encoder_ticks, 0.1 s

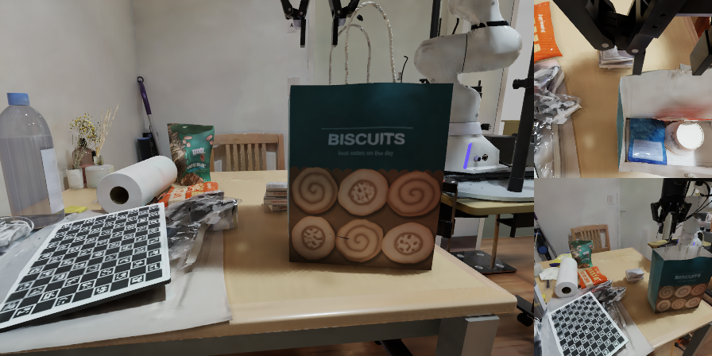R joints 54 14 -25 -99 6 112 132, 539 322 345, 1 0 -100, -97 24 -1, 45. Camera 694 808 230, -14 -97 -21, -99 14 -1
2660,2203,1761,923,2118,3324,3547,45

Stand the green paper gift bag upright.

done
